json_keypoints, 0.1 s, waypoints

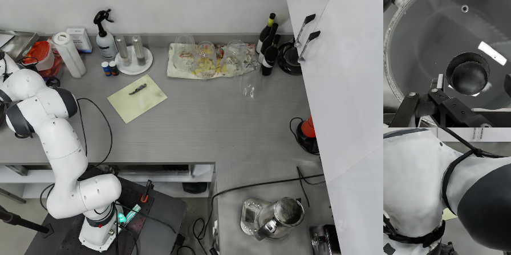R 361 583 156, -2 -1 -100, -60 -80 2, 75. Camera -122 -452 1474, 42 16 -89, 35 -94 0
{"arm": {"points": [362.7, 584.1, 275.9, 389.5, 620.6, 155.0, 332.0, 544.5, 156.9]}}

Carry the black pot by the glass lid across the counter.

{"arm": {"points": [365.0, 585.7, 267.9, 393.8, 622.2, 147.7, 336.1, 547.8, 148.1]}}
